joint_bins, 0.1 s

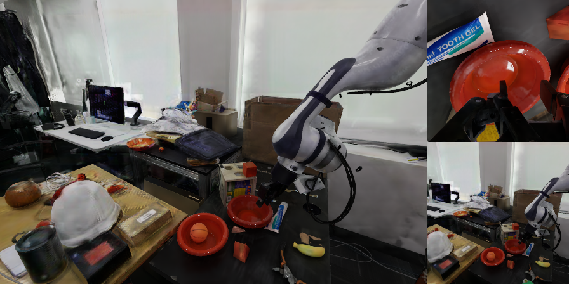R joints -19 50 22 -117 38 182 -39, 608 34 122, 27 26 -93, 10 95 29, 43. Camera 325 528 564, 70 -62 -36, -66 -75 1

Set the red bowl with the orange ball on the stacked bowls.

151 128 113 129 128 132 133 126
